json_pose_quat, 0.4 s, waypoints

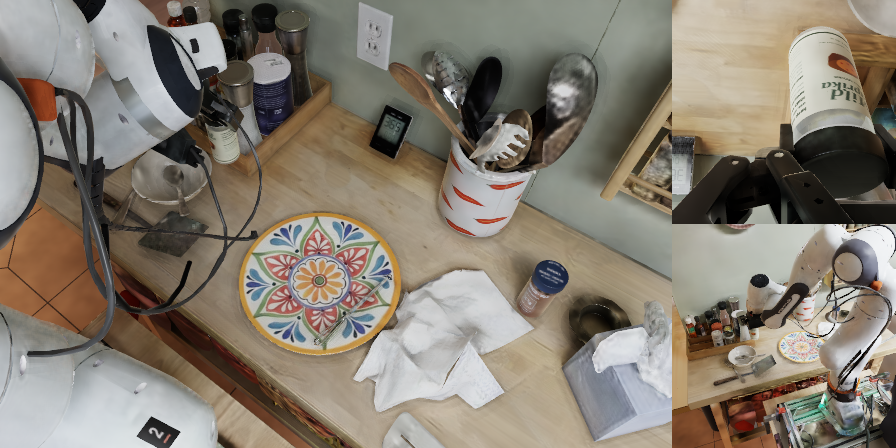R 429 271 177, 46 6 -88, -9 100 1, 50. Camera 15 -271 821, 46 34 -82, 60 -80 1
{"arm": {"position": [0.429, 0.271, 0.177], "rotation": [0.241, -0.044, 0.969, 0.018], "gripper": 0.050}}

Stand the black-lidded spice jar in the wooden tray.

{"arm": {"position": [0.423, 0.433, 0.182], "rotation": [0.240, -0.091, 0.966, 0.021], "gripper": 0.009}}
